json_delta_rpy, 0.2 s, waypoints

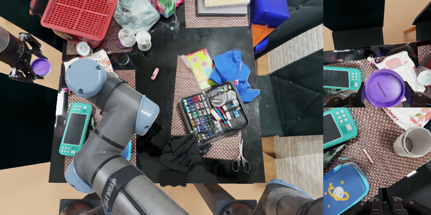R 453 145 125, 3 4 -100, 86 -50 1, 11. L 558 390 201, 0 0 -100, 100 -9 0, 67. Camera 330 -17 755, 17 0 -99, 0 -100 0

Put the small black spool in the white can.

{"right": {"position": {"x": 76.2, "y": 27.6, "z": 21.9}, "rotation": {"roll": -2.0, "pitch": 1.5, "yaw": 0.0}, "grip": 0.00}, "left": {"position": {"x": -0.3, "y": 0.1, "z": -0.3}, "grip": 0.30}}
